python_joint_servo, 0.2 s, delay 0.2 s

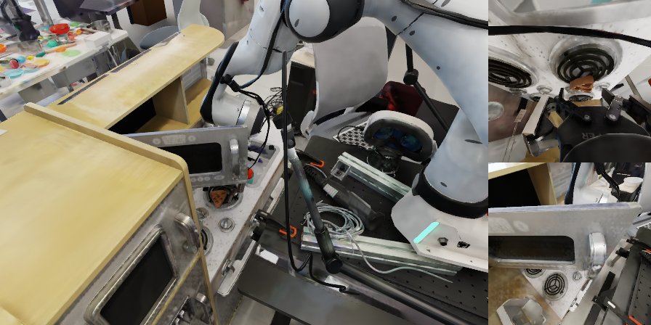R joints -5 60 -3 -102 69 133 -155, 549 49 37, 2 65 -76, -100 4 1, 88. Camera 186 539 769, 34 -64 -69, -88 -47 0
arm.servo_j([-0.085, 1.045, -0.054, -1.784, 1.200, 2.313, -2.710])
arm.gripper.move(0.088)

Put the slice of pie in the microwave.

arm.servo_j([-0.089, 1.052, -0.048, -1.777, 1.203, 2.319, -2.717])
